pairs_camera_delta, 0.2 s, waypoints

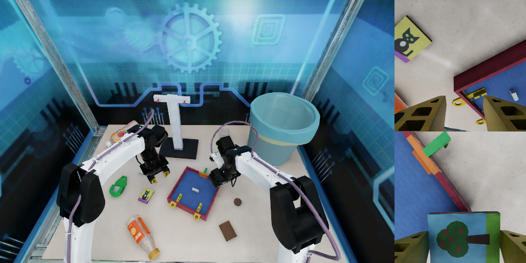R 107 204 813, -12 51 85, 87 -35 34, 61. L -154 194 784, 16 76 63, 84 -44 33, 34. Camera 807, -1 -69 -72

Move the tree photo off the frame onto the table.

R: position x=+52 y=-9 z=+18 rotation rx=+4.7 ry=+6.9 rz=+9.9 grip=-40 | L: position x=+50 y=+17 z=+11 rotation rx=-4.3 ry=-9.4 rz=-9.6 grip=-1
